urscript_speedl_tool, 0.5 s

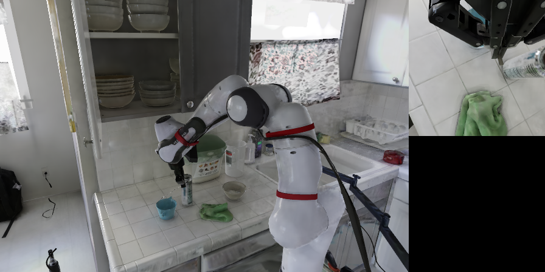R -97 629 1092, 20 96 18, -6 -17 98, 4. Camera 995, 0 34 94, 100 0 0

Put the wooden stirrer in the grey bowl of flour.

speedl(in_tool([0.001, -0.001, 0.000, -0.01, 0.00, 0.00]), a=5)
rq_move(255)
